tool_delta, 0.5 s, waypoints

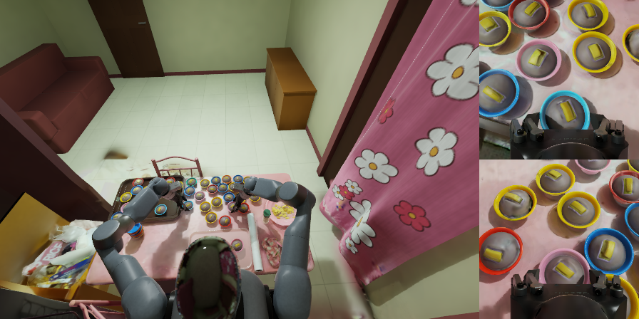R -65 1185 656, -42 91 4, 11 1 99, 72. L -363 1183 670, 32 94 12, 35 0 -94, 76. Camera 1206, -1 74 67, 100 2 0

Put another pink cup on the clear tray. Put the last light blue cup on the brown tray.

R507500485499500501496 L507501486499500501497
